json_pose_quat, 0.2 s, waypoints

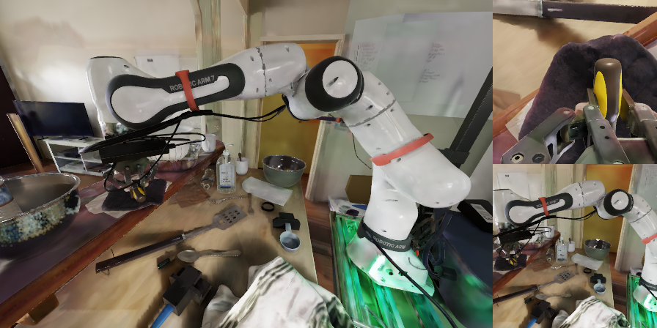R 715 273 195, 7 -3 -100, 42 91 0, 27. Camera 255 544 473, 35 -86 -38, -92 -39 4
{"arm": {"position": [0.715, 0.273, 0.195], "rotation": [0.035, 0.216, 0.976, -0.006], "gripper": 0.027}}

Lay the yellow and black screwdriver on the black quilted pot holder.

{"arm": {"position": [0.716, 0.273, 0.195], "rotation": [0.034, 0.221, 0.975, -0.005], "gripper": 0.049}}
